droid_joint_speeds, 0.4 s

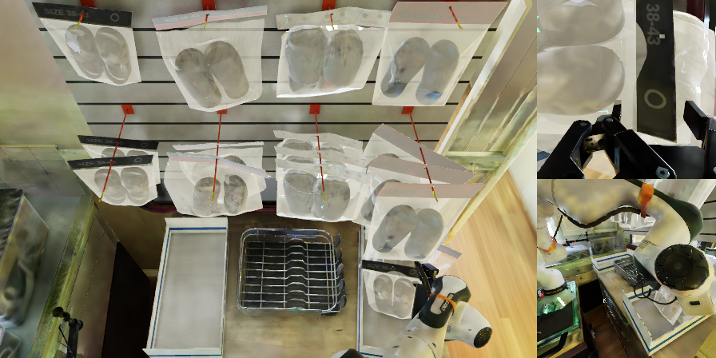R joints -66 33 16 -94 62 131 -11, 569 -505 171, 78 22 -59, 60 -2 80, 64. Camera -16 2 1504, 59 2 -80, 3 -100 0

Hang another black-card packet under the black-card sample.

[-0.01, 0.01, 0.01, 0.01, -0.01, -0.02, 0.00, 0.24]
